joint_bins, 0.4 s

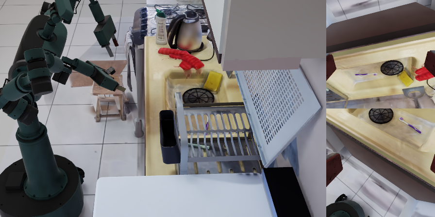R joints 73 64 131 134 38 -34 -77, 536 -145 229, 58 41 -70, 58 -81 0, 86. L joints -97 81 33 -107 40 -61 -58, 503 140 228, 30 -5 -95, 18 98 1, 86. Base. Head 20 49. Camera 703 -1555 1270, 2 77 -64, 100 -2 0

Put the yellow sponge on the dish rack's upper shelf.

128 128 128 128 128 128 128 255 128 128 128 128 128 128 128 255 142 134 128 128 128
